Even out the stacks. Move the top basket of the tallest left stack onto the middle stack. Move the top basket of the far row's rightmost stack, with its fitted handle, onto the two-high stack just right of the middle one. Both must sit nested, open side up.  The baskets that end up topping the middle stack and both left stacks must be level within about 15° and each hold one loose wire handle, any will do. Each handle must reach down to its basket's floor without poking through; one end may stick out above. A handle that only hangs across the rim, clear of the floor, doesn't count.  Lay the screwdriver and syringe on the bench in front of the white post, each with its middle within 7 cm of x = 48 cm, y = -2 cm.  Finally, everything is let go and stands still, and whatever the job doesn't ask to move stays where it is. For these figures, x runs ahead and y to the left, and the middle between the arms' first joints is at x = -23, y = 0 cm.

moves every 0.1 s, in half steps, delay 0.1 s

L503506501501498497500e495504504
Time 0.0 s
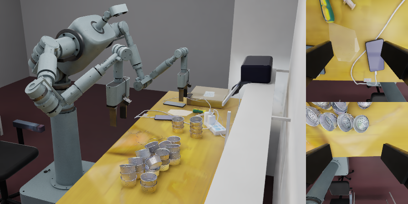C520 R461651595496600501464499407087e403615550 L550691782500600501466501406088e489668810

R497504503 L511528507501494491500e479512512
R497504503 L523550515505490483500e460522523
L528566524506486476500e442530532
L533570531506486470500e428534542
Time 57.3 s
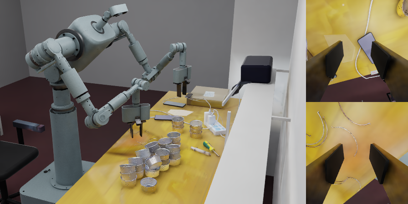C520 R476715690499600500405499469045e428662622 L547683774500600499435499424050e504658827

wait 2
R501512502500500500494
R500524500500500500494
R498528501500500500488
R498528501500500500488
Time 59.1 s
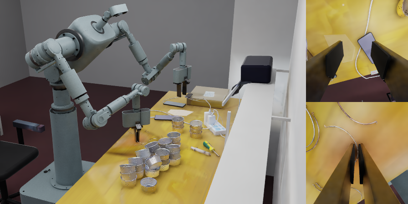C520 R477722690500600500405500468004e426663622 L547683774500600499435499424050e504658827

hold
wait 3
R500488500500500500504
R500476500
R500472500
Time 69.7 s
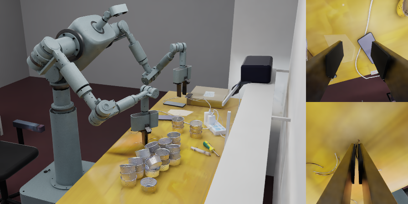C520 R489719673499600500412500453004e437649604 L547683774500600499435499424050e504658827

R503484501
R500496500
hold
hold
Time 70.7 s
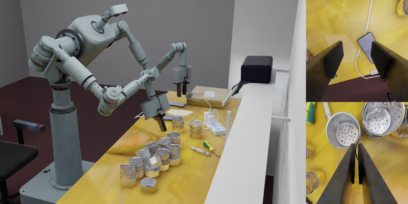C520 R523687668543589483423526441004e448636604 L547683774500600499435499424050e504658827

R511482500498498494500
hold
hold
hold
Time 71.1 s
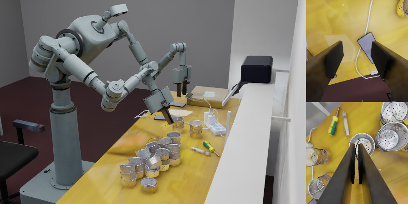C520 R524686667545588482424526440004e450632603 L547683774500600499435499424050e504658827

hold
R509504495498500494500e497502497
R531506486494494479500e487508481
R548506480493488464500e474514465
R547504483494484460500e467518457
R533500490493482464500e466516461
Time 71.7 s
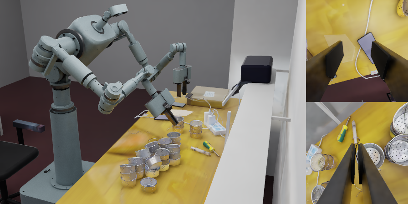C520 R532686665562577483435538435004e448634600 L547683774500600499435499424050e504658827

R516498496494486477500e477510472
R504500499497494492500e491504488
hold
hold
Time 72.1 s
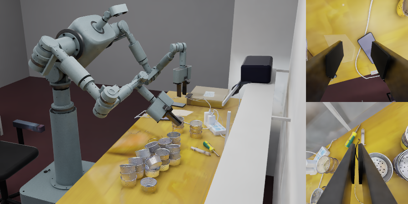C520 R535686664573567486446544429004e444636595 L547683774500600499435499424050e504658827

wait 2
R498512501
R498524501
R498528501
R496530501
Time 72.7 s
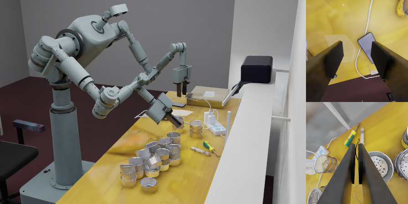C520 R535689665573567486446544429004e443637595 L547683774500600499435499424050e504658827

R496530501
R498520501
R498516501
R498520501
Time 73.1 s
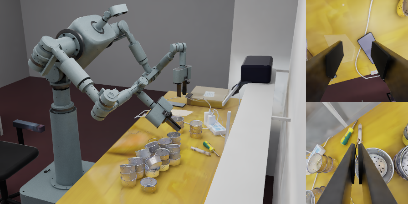C520 R535694664573567486446544429004e441639596 L547683774500600499435499424050e504658827

R498514501500500500514
R498504501500500500508
hold
hold
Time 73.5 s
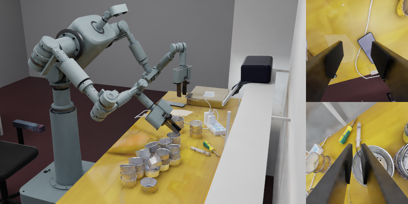C520 R534696664573567486446544429012e441640596 L547683774500600499435499424050e504658827

hold
hold
hold
R494490502500500500538
R488480502500500500538
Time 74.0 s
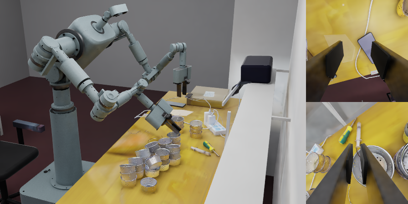C520 R534696665573567486446544429020e441640596 L547683774500600499435499424050e504658827

R486476503500500500521
R486476503
R486474503
R486474503
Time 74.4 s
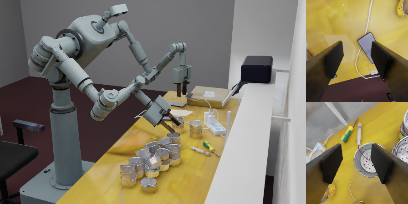C520 R531691666573567486446544428050e441639596 L547683774500600499435499424050e504658827

R487476505
R486476503
R492486501
R500494500
